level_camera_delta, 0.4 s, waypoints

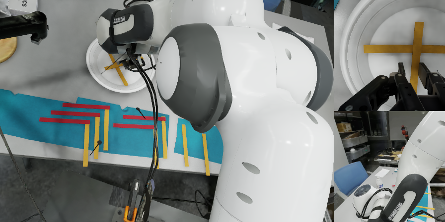R 136 832 520, 0 100 -3, -49 2 87, 27. Camera 865, 29 88 38, 95 -31 0

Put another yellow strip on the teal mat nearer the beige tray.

R498513509503502500499
